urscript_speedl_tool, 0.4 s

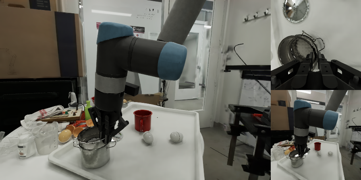R -88 206 361, -15 97 19, 86 22 -45, 10. Camera 309, 0 18 98, 100 0 0

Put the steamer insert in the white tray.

speedl(in_tool([0.018, -0.006, -0.116, -0.01, -0.05, 0.01]), a=5)
rq_move(255)
